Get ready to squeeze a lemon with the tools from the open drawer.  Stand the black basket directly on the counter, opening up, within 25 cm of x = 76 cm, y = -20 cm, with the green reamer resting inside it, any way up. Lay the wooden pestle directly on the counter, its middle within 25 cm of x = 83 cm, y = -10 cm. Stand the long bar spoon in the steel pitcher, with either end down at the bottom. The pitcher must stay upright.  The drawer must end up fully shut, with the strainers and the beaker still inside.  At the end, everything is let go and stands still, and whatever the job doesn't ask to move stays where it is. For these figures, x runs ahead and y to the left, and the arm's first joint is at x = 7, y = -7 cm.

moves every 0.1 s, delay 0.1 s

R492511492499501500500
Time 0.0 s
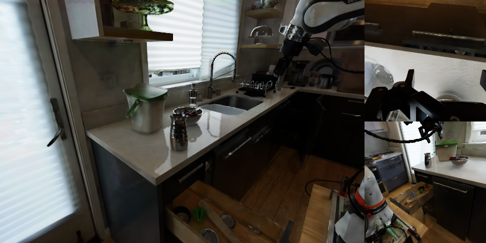C521 R607529455492594534436521426088e666477325

R484523483499502501500
R471539471498504501492
R461550462498505503492
R455557455498506504489
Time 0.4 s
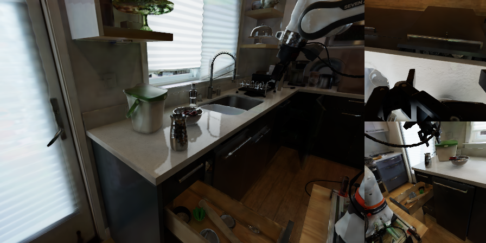C521 R602536451493595532435520427083e665477325

R455559451498506504495
R456559450498507504491
R457558450499507505495
R457558451499507505489
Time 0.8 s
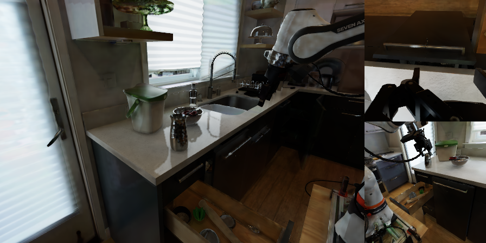C521 R586556436494596528430516430070e663476324

R458558452498507505494
R459559453497508504490
R459561454497508504495
R461563455497508504491
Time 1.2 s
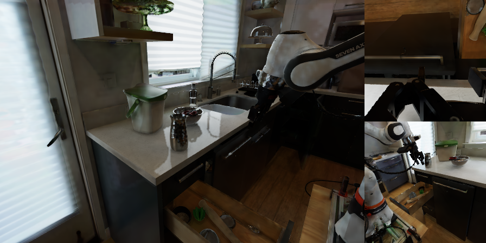C521 R574574422493596527426513435059e660475325

R463565454497508504494
R468567453496508503495
R471569452496508503500
R475570452495507503500
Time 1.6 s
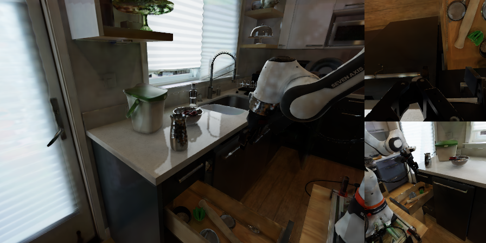C521 R564594408492596525421509439052e651473331

R478572451495507503500
R483573451495508503500
R487573453496508503500
R489574454496508503500
